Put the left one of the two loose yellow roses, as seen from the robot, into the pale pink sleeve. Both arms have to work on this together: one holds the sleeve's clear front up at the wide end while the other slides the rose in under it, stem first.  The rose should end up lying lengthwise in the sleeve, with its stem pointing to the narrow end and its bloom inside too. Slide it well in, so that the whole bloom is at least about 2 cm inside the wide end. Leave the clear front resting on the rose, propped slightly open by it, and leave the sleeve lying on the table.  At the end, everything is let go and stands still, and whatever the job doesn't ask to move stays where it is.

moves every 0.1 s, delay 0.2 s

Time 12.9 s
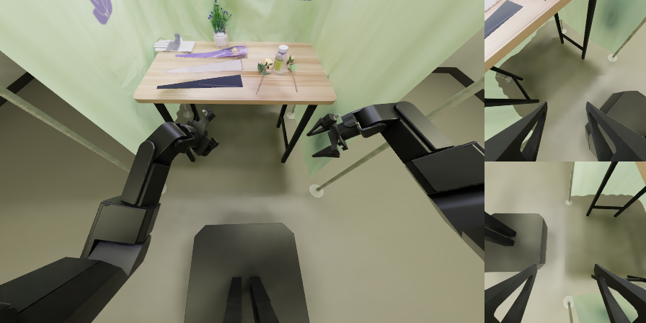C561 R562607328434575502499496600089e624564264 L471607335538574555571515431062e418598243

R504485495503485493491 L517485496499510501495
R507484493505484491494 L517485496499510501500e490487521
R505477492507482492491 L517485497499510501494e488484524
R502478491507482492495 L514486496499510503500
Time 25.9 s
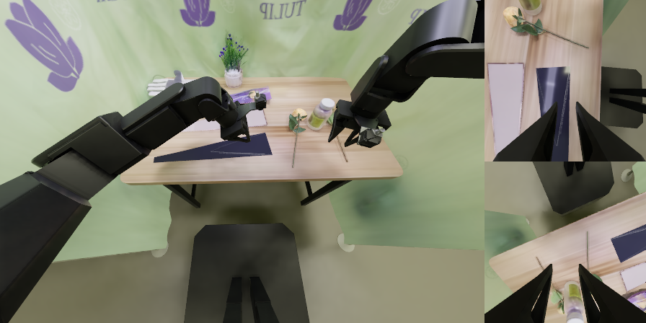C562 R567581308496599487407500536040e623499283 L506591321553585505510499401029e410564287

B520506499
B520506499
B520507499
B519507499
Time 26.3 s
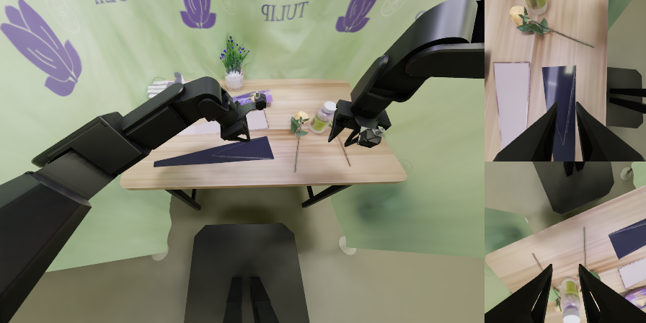C561 R566580309496599487407500536040e622498284 L505590322553585505510499401029e409562289

B519507499
B519506499
B519506499
B519506499
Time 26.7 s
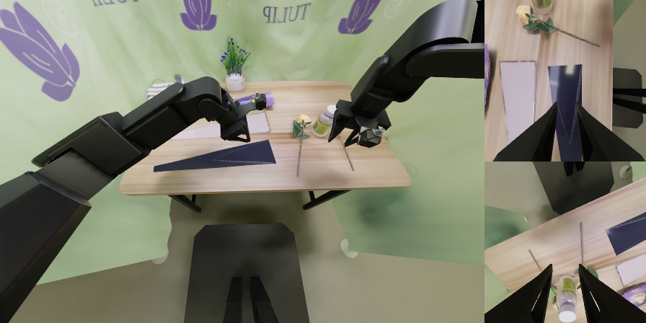C561 R566580309496599487407500536040e622498284 L505590322553585505510499401029e409563288

B520506499
B520507500
B520507500
B520507499
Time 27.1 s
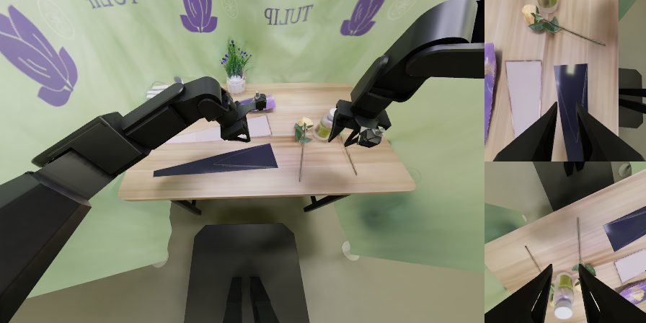C562 R569582312496599487407500536040e625500286 L508592324553585505510499401029e412564291

B519507499
B519506499
B519506499
B519506499
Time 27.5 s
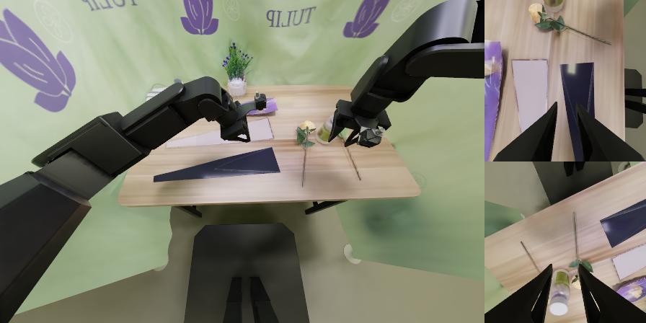C562 R566583308496599487407500535040e622501282 L505593320553585505511499401029e409565286

B519506499
B520507499
B520507499
B520507499
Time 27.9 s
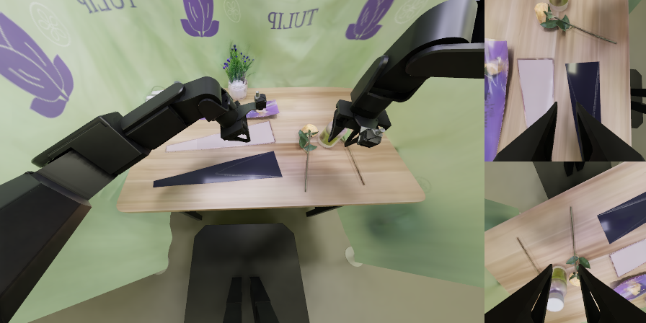C561 R567582311496599487406500535040e623500286 L505592323553585505511499401029e410564289

B520507499
B519506500
B519506499
B519506499
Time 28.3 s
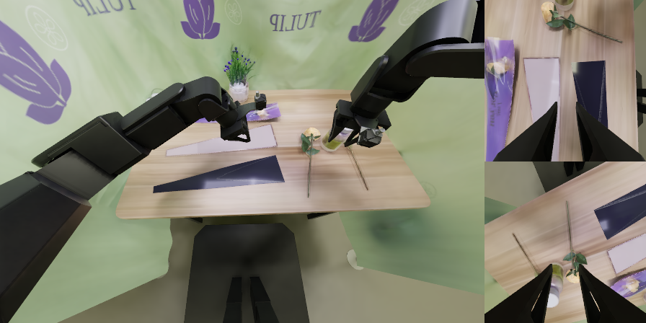C560 R567581312495599487407500537040e622499286 L505591325553585505510499400029e410563292

B519506499
B519507499
B519507499
B520507499
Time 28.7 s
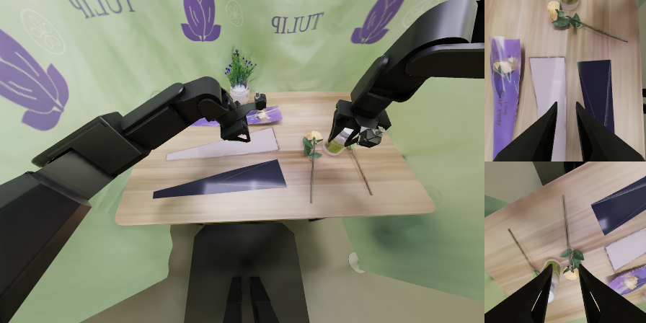C562 R566582311496599487407500536040e621500286 L504592324553585505511499401029e409564290

B520507499
B520506499
B520506499
B519506499
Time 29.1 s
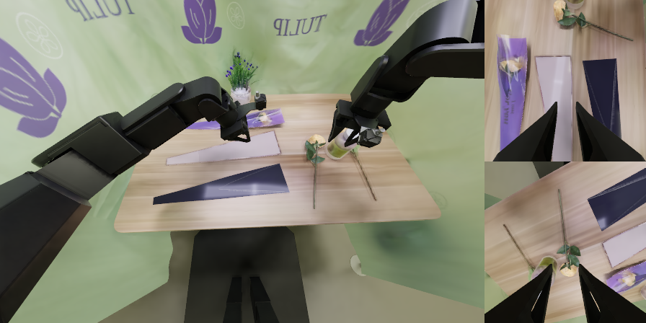C561 R566580310496599487407500536040e622498285 L505589323553585505511499401029e409562289

B519506499
B514505500
B510504500
B505503500
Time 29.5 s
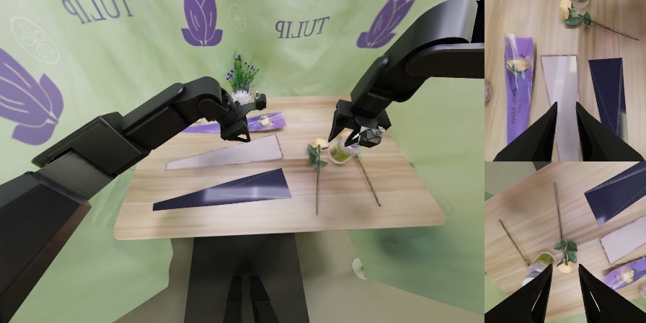C562 R568580309496599487407500536040e624498283 L507590321553585505511499401029e411562288

hold
hold
hold
hold
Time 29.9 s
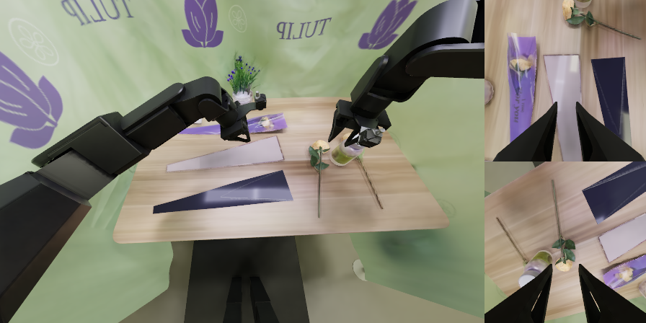C561 R565583309496599487407500535040e621502283 L503593321553585505511499401029e408566287

R503505513494499502508
R507510527489497504508
R514510531492500500506
R515513529491501501510
R513517528487499503510
R517523532486500502512e481520524
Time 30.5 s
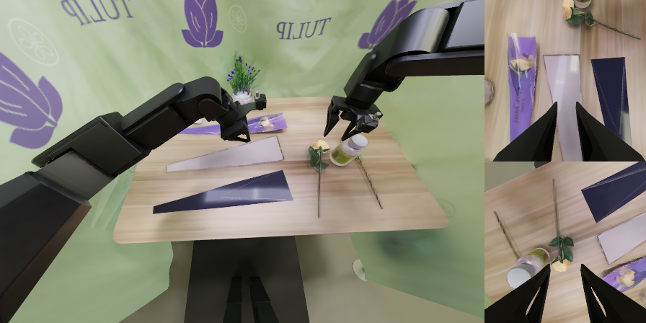C561 R565586315490596474405499530049e615499288 L503593321553585505511499401029e408566287

R516525530486499502507e483528523
R509523514490502502500
R510521513493501500506
R508518509490498502506
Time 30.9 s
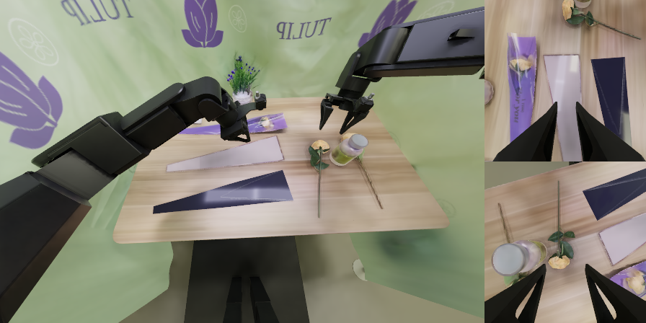C561 R569592326487589456404499527061e609503295 L503593321553585505511499401029e408566287

R511523512491499500500
R509520505493501499500e492520509
R508516502494501499505e496518506
R504514501494500502505
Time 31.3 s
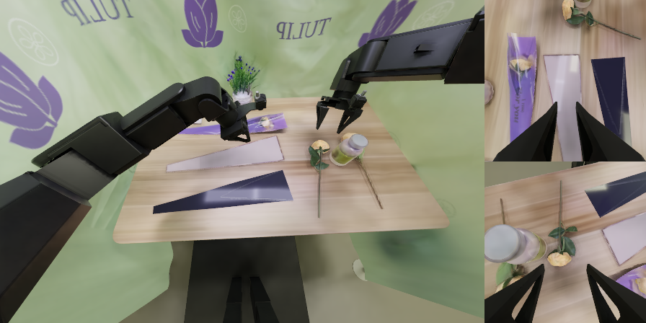C561 R571596330486583447403499524066e603508300 L503593321553585505511499401029e408566287

R504515502495500501500
R503514501496500500500
R504514499495499500500
R504514499495499500500
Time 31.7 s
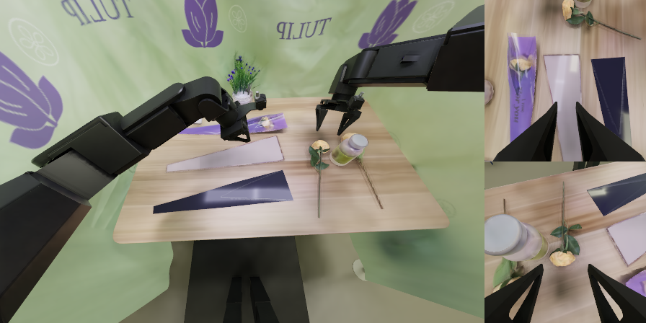C561 R573599331484580442403499524069e602513301 L503593321553585505511499401029e408566287

R504514499495500499500
R504511499496500499500
R504507499
R503504499
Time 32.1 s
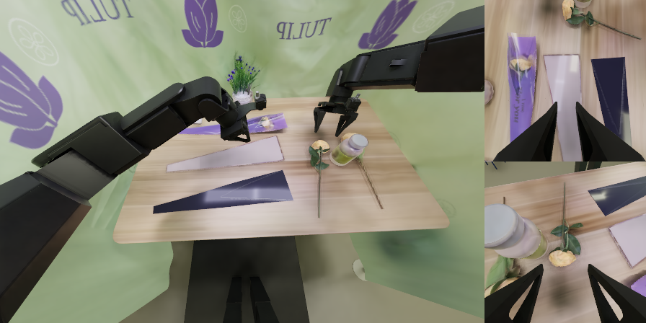C561 R573602331484577438403498523069e598514304 L503593321553585505511499401029e408566287

R502503499
R501503499
R501503498
R500502499
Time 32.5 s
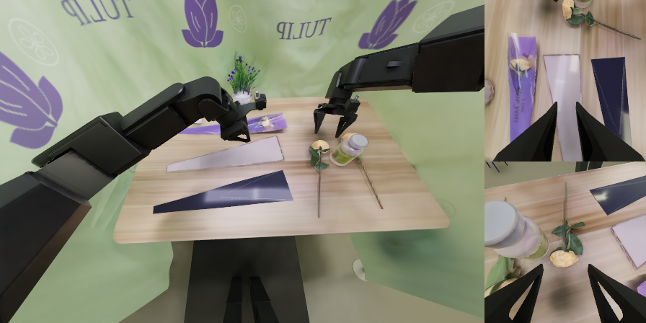C561 R574604331485576437403499523069e596514305 L503593321553585505511499401029e408566287

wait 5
R499509494497500500500
R497518489495501501500
R497524486493500501500
R498523487493500501500
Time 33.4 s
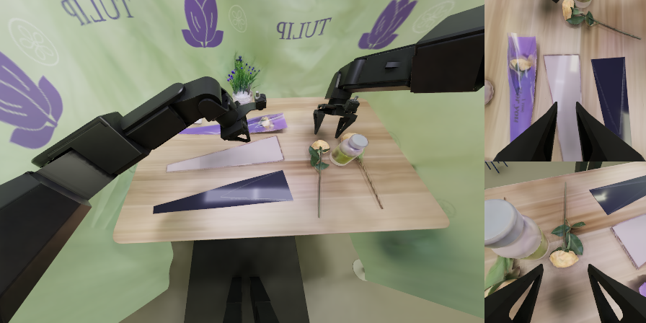C561 R574605331484575435403499523069e595515306 L503593321553585505511499401029e408566287

R501516492496500499500
R500511494497500500500
R500506495
R501504496
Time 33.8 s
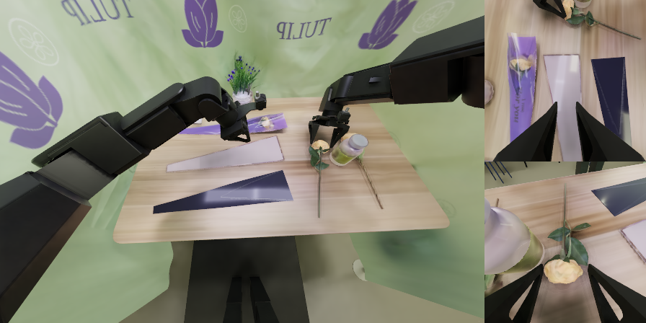C561 R573613326483569430403500523069e591521308 L503593321553585505511499401029e408566287

hold
hold
R500501499499500500494
R500501499499500500494
R500501499499500500488
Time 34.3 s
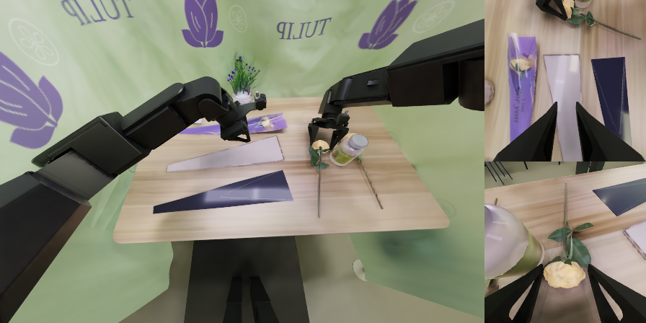C561 R573614325483568429403500523069e590522308 L503593321553585505511499401029e408566287

R500500499500500500488
R500500500500500500488
R500499499500500500488
R500499500500500500494
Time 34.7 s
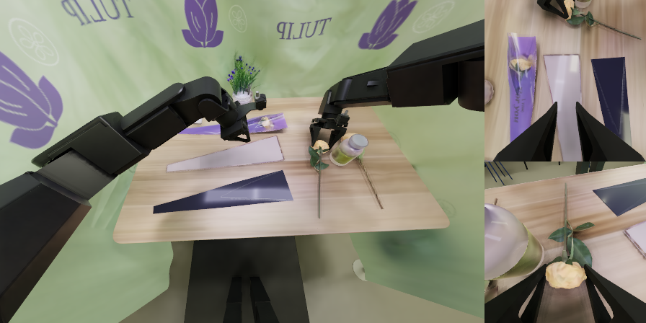C561 R573614325483568429403500523057e590522308 L503593321553585505511499401029e408566287

R500499500500500500494
R499489500502500500494
R498478500504500499504
R496467503506501499500
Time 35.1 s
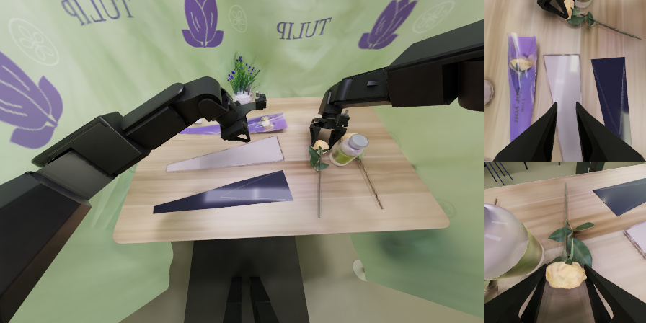C561 R573614325483568429403500523056e590522308 L503593321553585505511499401029e408566287

R498459508508502499500e527474484
R500472507506502500500e523486486
R495487502502501505500
R499496500
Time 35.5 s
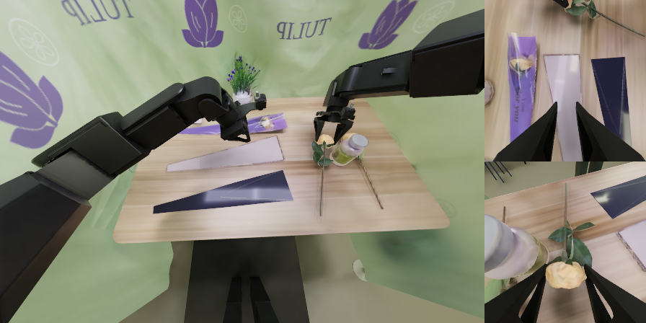C561 R573605326484573434403503526056e595515305 L503593321553585505511499401029e408566287

R499496502
R500496502
R500496502
R499497501
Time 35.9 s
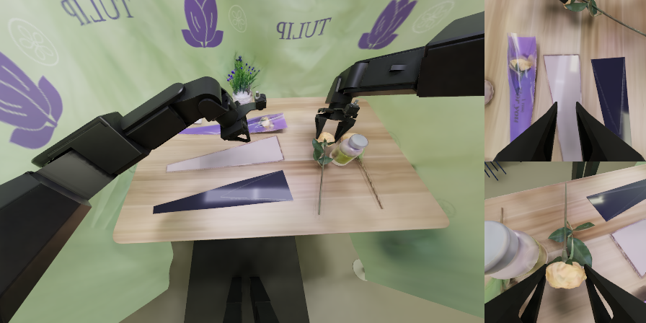C561 R572604326482573434404500527056e598515304 L503593321553585505511499401029e408566287

R499497501
R500497501
R500497501
R500497501
R500497501
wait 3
R505497508501508499500 L506503501501498497500
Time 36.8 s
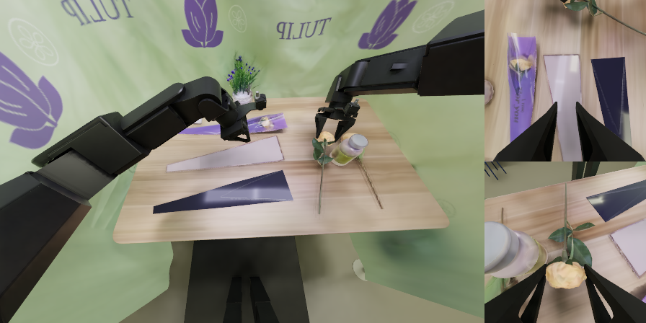C561 R572603326482573434404500526056e599514303 L503593321553585505511499401029e408566287

R511494515502515499500 L513507503502497494500
R517493521503519499500 L517511502501496494500
R522493523504521498500e515506491 L521515498499496493500
R524495522503521498500e515508491 L521513500499496492500
R522499519502521500500 L518513501499496492500e510514495
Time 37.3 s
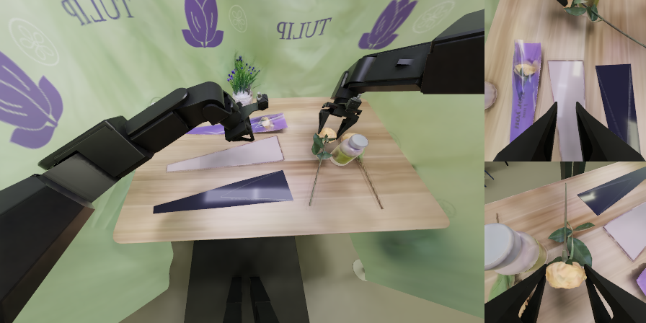C561 R574601330472574439409501542056e600514303 L508595323558581511515503401029e409568286

R524507512500521499500 L518513503500496493500
R526508510500521499500 L518515501500496494500
R528506510500521499500 L520516499499497493495
R529506510500521499500 L520516498499497493495
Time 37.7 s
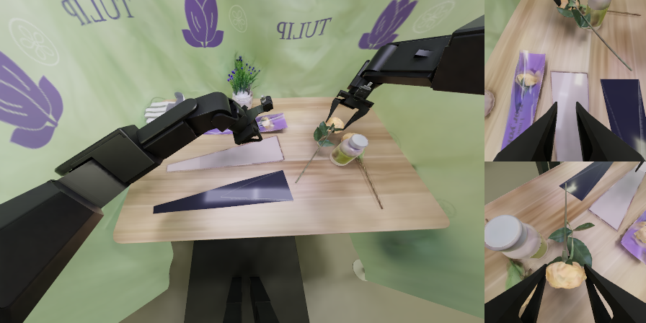C561 R581598338458576451423500564056e604515300 L514597325566574517521504402029e413573284

R529507509499521499500 L518516501499496493500
R528507508499521499500 L519515500499496493500
R520507505499514499500 L512512498498498496500
R519507503499512499500 L511510498498498496500
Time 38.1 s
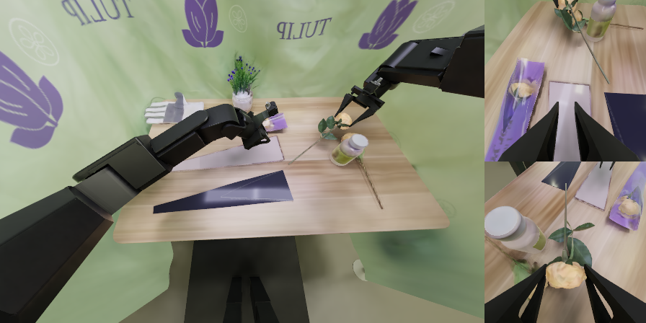C561 R588598342449577462440499580056e607517298 L521601326572567520525503403025e417578283

R518507503499513499500 L511509501500497496500
R518507503499513499500 L513512499499497496500
R515508500499509499500 L509508497498499497500
R513508499499508500500 L506508499499499498500
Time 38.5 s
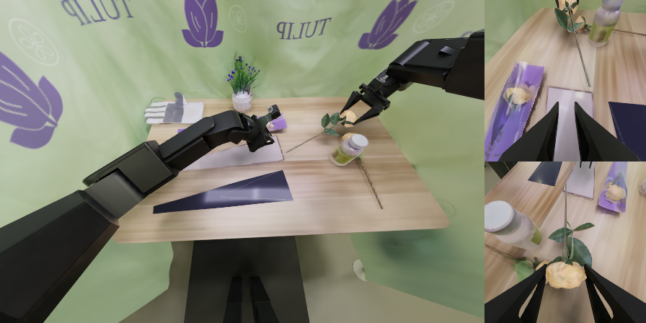C561 R594598346443577472456500590056e608518298 L526604327575562524528503404025e420581281

R512507499499508500500 L506507500500498498500
R515507499499509499500 L508508499499498498500
R514507499499509500500 L509508497498499497500
R514507499499508500500 L508508499499498497500
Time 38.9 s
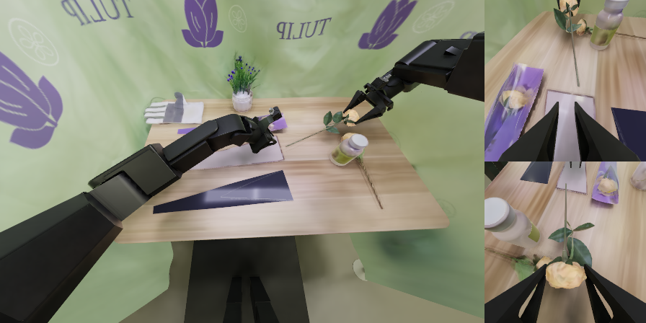C561 R597598347441578478464499593056e609519297 L528605327576559526530502405025e422583281

R513508499499508499500 L507508499
R511507498499506499500 L505507497
R508507496499504500500 L504504497
R506508496498503500500 L502504498
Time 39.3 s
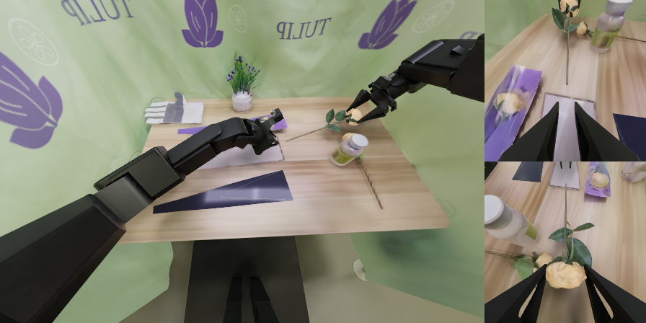C561 R600598349440578483472499596056e609520297 L530607328578557527531502405025e423584280

R505508495498502500500 L502505498
R506508496 L502505498
R505508496 L502505498
R504506497 L502503498
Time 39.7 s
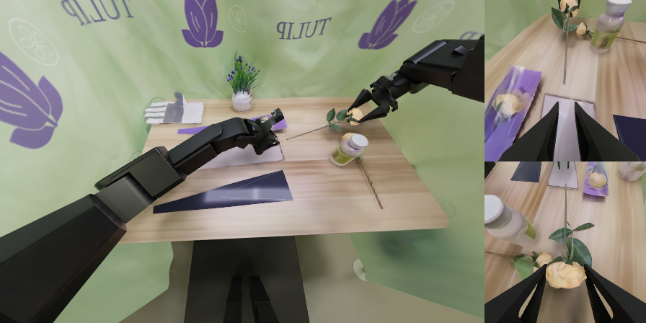C561 R601598349439577484473499596056e610520296 L530607328578557527531502405025e424585280

R501502498
hold
hold
hold
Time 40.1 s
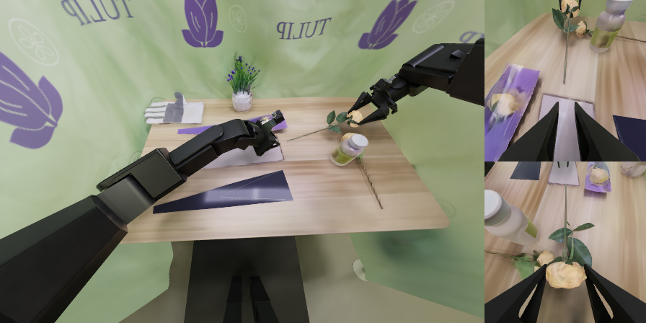C561 R601599348439578484474500597056e610521296 L531608327578557526532501405025e424585279

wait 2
L506509501
L513518503
L511521501
L504518498
L499514496
L499511496
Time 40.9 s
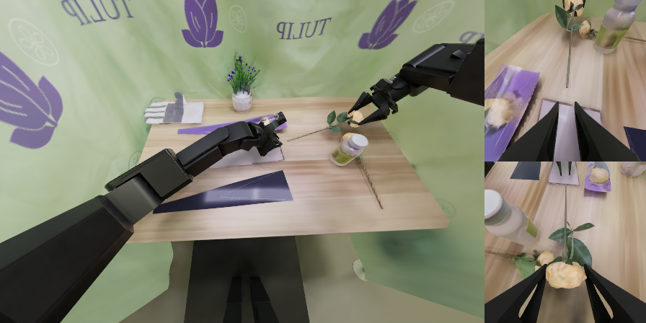C561 R602599348439578484474500597056e610521296 L534612330578555528533501406025e428587280

L499508496
L500506497
L500505496
L500504496
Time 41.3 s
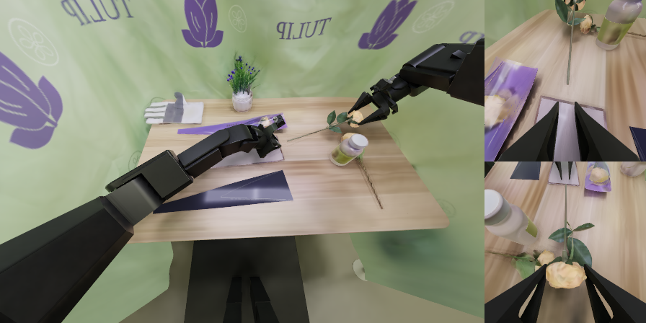C561 R602599348439578484474500597056e610521296 L534614330578556528534501406025e428587279

L500503496500501500495
L500503496500501500495
L499503497500501501490
L499502498500500501490
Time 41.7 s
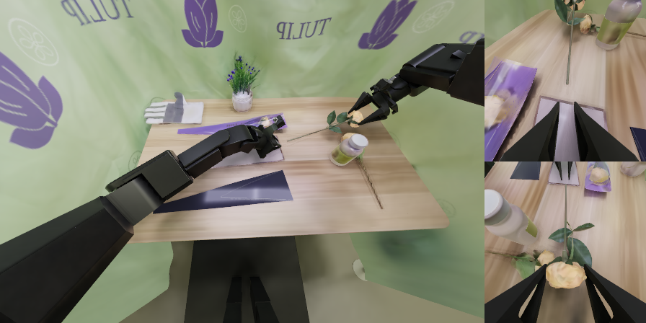C561 R602599348439578484474500597056e610521296 L534615329578556528533501406021e428587279

L499500500500500500491
L500499500500500500495
hold
hold
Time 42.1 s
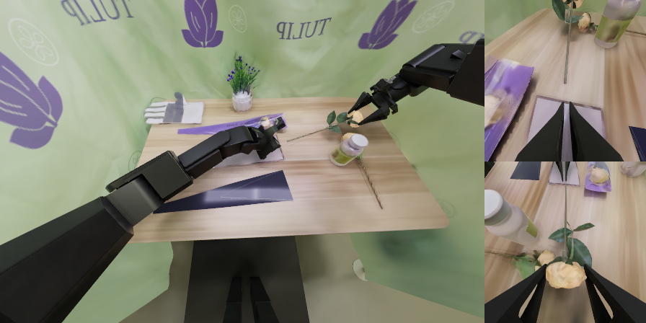C561 R602599348439578484474500597056e610521296 L534615329578556527532501405008e428587279

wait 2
L500494500500500498495
L500490500500500497495
L499483500501500494495
L498476500502500491505
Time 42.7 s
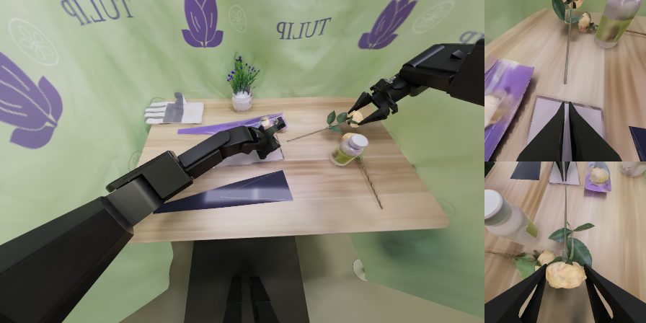C561 R602599348439578484474500597056e610521296 L534615329578556527532501405006e428587279

L494473501501499490500
L491472503501499490500
L492473502502499491500
L492474502502499491500
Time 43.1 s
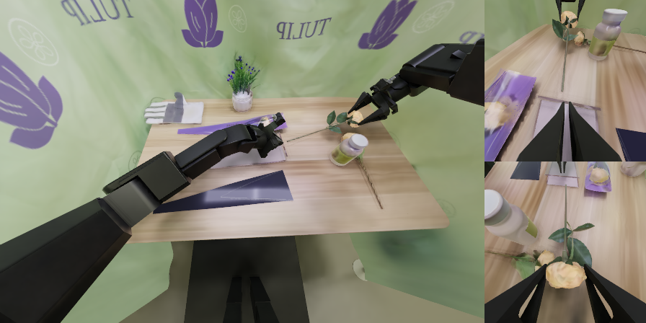C561 R602599348439578484474500597056e610521296 L535609328583548527532499405007e427587278

L493480501501499493500
L493485503501499495500
L494490503500499497500
L495494503
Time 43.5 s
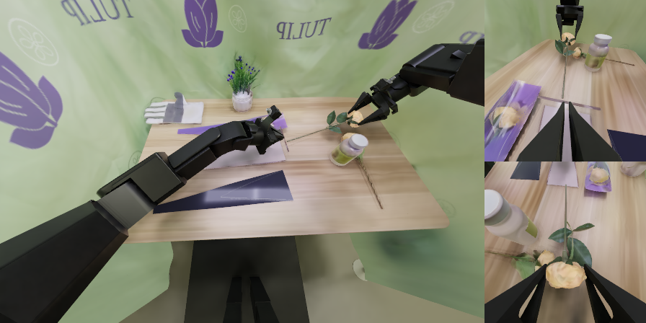C561 R602599348439578484474500597056e610521296 L534600327588538528531497405007e424587277

L496496503
L495496503
L496496503
L495496503
L496498502
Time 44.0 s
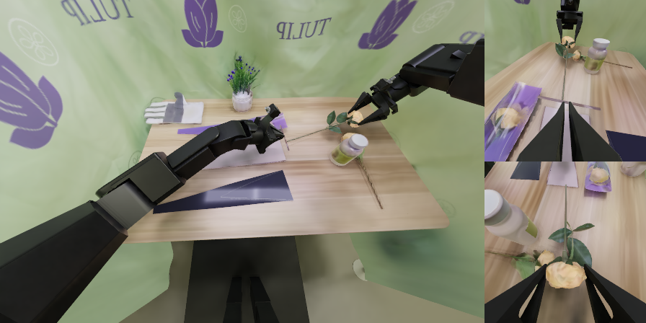C561 R602599348439578484474500597056e610521296 L534599327589536528531497405007e423587276

L498499501
hold
hold
hold
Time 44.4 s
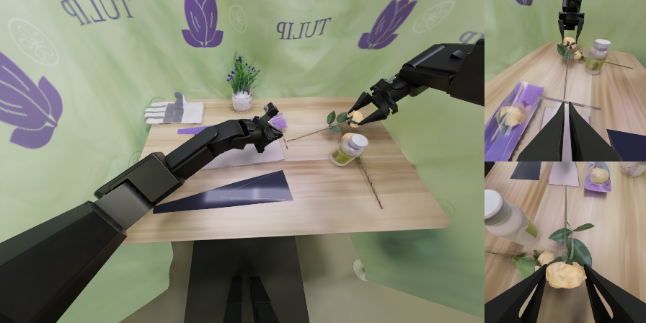C561 R602599348439578484474500597056e610521296 L532599328589536529532497405007e423587276

R486501497
R471502494500500501500
R457498492500498505500
R469498494500498504500
R471501493499498504500
R469503491499500503500
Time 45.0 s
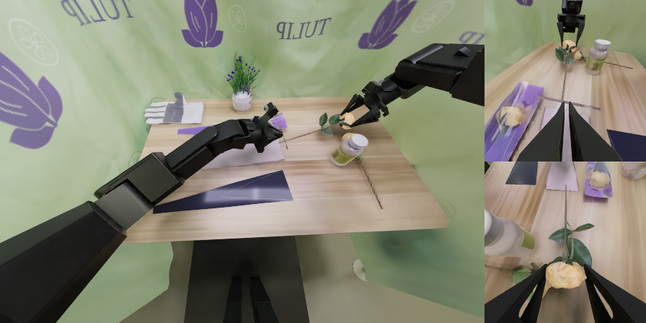C561 R593600346439578484475500597056e613521293 L532598328589536529532497405007e423587276

R461503490500499504500
R471501493500498504500
R473502493500498503500
R469504494500500502500
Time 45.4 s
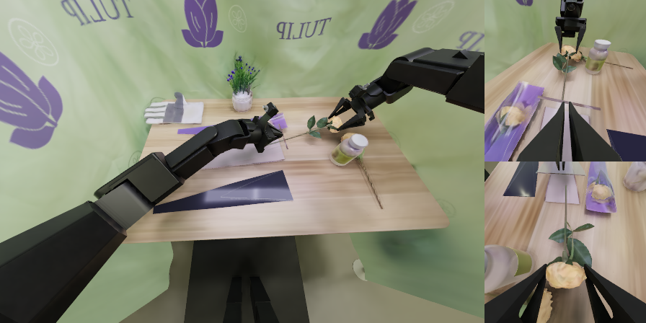C561 R581601342436576484475500597056e616523291 L532598328589536529532497405007e423587276

R460505490499499505500
R460508490499498505500e496509503
R461508491499498505500e494508505
R466509491499498502500
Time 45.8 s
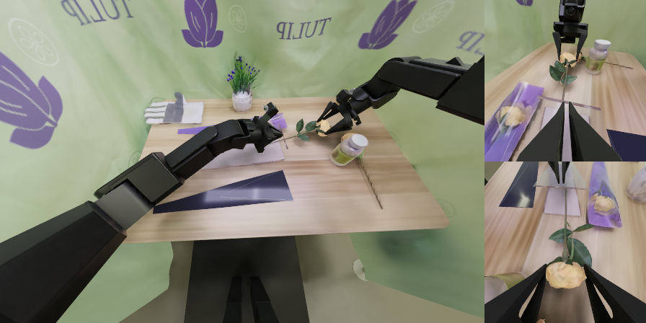C561 R570603340433573484477500597056e617527290 L532598328589536529532497405007e423587276

R462509491499499504500
R463510491499498504500
R467507493499498503500
R475503496500498503500
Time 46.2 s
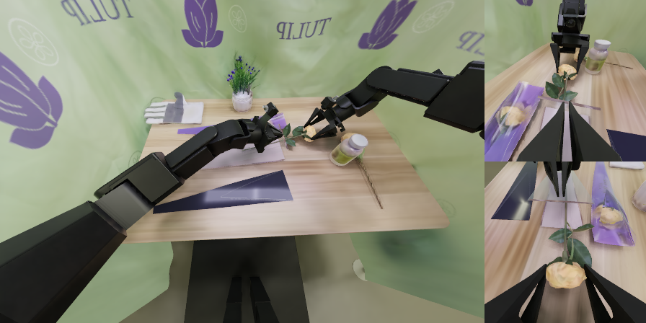C561 R558607336431571483477500597056e616531290 L532598328589536529532497405007e423587276

R480502497500499503500
R482503497
R482503496
R483502496499498502500
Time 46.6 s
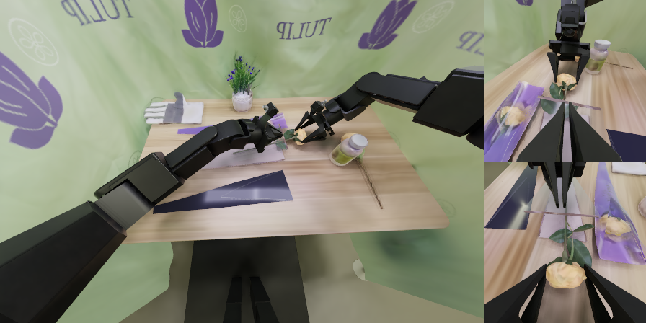C561 R551609334430569483477500597056e614534291 L532598328589536529532497405007e423587276

R485501498
R486502499
R487502498500499502500
R486502497
